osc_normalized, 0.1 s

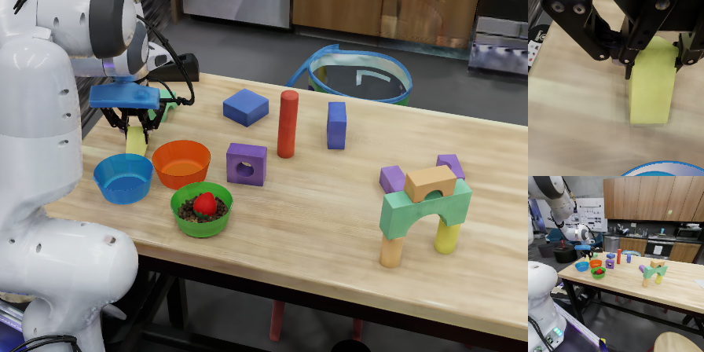R 524 235 28, 0 0 -100, 39 -92 0, 36. Camera -498 -585 983, 69 35 -64, 45 -89 0

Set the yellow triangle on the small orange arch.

[-0.001, -0.034, 0.134, 0.002, 0.001, -0.008, 0.99]
